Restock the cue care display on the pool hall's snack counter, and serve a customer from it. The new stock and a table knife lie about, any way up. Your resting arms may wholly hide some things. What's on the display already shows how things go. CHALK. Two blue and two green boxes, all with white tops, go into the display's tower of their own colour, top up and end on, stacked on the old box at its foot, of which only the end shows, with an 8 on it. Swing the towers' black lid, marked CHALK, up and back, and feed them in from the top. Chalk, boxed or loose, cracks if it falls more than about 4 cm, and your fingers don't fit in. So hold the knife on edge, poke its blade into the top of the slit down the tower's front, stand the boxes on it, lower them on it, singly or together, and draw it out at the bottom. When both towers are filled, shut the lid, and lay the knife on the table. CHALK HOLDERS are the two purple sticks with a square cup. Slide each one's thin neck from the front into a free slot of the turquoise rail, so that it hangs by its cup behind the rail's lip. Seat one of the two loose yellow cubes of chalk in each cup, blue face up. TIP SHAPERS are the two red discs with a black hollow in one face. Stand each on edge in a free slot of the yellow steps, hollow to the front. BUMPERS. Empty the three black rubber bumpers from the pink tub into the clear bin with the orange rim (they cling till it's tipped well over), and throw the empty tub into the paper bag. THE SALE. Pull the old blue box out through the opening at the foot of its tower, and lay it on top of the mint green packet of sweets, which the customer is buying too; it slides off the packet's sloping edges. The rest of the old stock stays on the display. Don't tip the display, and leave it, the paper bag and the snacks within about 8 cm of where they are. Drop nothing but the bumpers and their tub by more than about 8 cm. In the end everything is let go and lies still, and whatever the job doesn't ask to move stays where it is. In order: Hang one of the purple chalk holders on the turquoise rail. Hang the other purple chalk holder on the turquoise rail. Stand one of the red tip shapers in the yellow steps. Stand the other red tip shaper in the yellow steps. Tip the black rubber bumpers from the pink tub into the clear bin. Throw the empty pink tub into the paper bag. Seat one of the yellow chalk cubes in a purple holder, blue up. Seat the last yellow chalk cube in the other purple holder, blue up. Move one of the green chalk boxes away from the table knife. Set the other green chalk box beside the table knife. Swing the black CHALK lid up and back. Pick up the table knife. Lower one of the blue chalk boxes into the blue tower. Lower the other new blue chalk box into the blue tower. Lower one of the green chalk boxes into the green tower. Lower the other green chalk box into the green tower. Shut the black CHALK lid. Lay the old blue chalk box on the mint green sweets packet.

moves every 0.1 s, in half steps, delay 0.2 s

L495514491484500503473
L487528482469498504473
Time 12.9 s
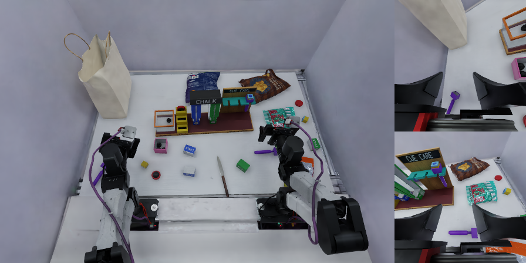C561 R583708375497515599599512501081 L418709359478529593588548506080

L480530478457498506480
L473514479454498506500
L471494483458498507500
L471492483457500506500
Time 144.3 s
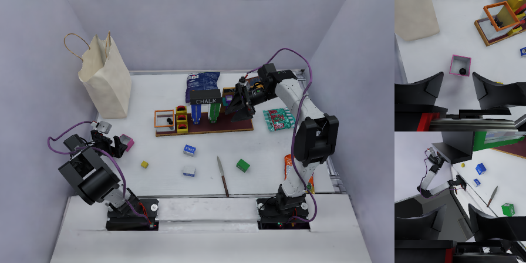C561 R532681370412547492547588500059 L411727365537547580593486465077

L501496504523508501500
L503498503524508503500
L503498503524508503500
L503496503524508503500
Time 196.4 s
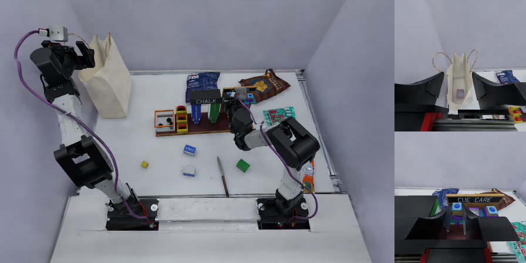C561 R540695411495489599600499505024 L395640418503499600600499497074

R499494496
R499494496
R497498497
hold
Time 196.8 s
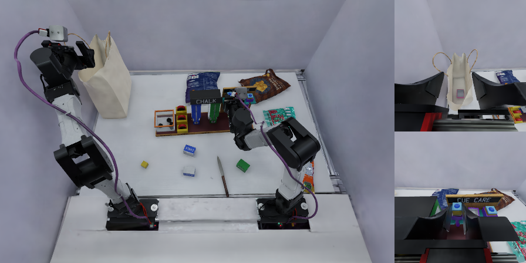C561 R540694411496488599600500504024 L395640418503499600600499497074

hold
hold
hold
R500504500
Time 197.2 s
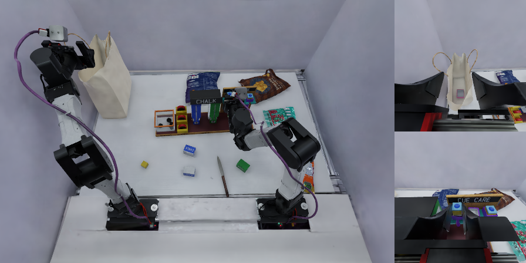C561 R540694410497488599600501504024 L395640418503499600600499497074

R499506499503500503490
R499512499
R499518499501500501490
R500524500
R500528500
R500530500
R500528500
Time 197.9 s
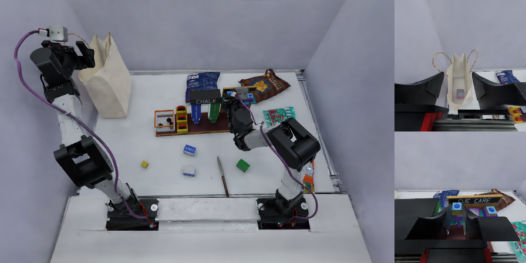C561 R540693410497486599600502504024 L395640418503499600600499497074

R500526500
R500526500
R501524499
R501516499
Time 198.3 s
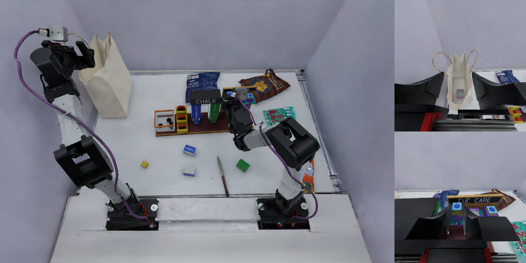C561 R539694410497487599600502504024 L395640418503499600600499497074

R503510497
R503510497
R503510497
R501510499
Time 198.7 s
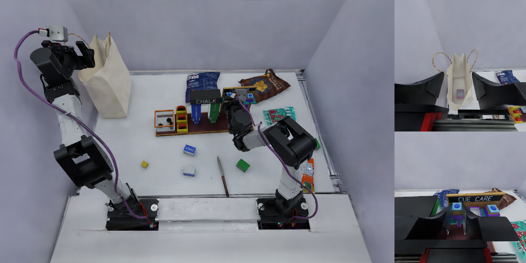C561 R539695411497486599600503503024 L395640418503499600600499497074

R501508499
hold
hold
hold
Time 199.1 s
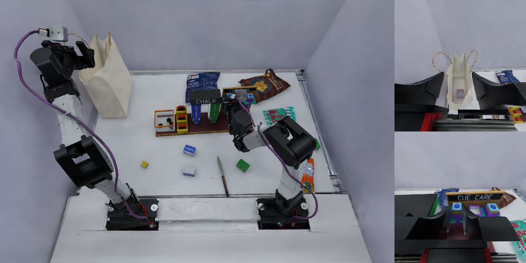C561 R540697410497487599600502503024 L395640418503499600600499497074

hold
R500500500499500499514
R500500500499500499509
R500500500499500499507
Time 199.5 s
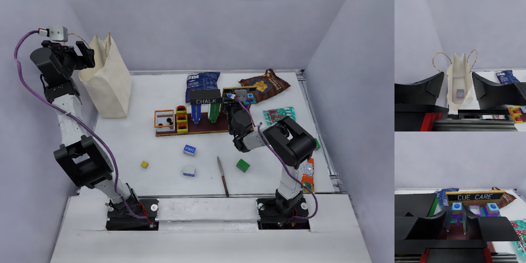C561 R540697410497487599600502503024 L395640418503499600600499497074

hold
hold
hold
hold
